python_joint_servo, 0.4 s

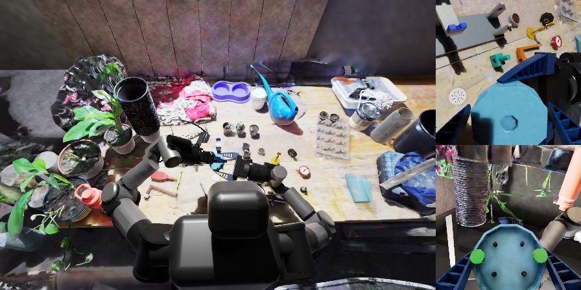R joints -21 -44 26 -101 -142 42 -16, 378 7 198, 25 96 11, -95 27 -17, 78. L joints -54 52 -25 -115 87 74 43, 382 11 202, 20 -67 -72, -32 -74 60, 88. Camera -89 27 1154, 51 -2 -86, -3 -100 1
right.servo_j([-0.361, -0.775, 0.458, -1.764, -2.470, 0.733, -0.282])
right.gripper.move(0.078)
left.servo_j([-0.951, 0.899, -0.440, -2.014, 1.514, 1.293, 0.745])
left.gripper.move(0.088)

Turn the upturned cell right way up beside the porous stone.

right.gripper.move(0.037)
left.servo_j([-0.949, 0.925, -0.415, -2.021, 1.546, 1.307, 0.750])
left.gripper.move(0.090)
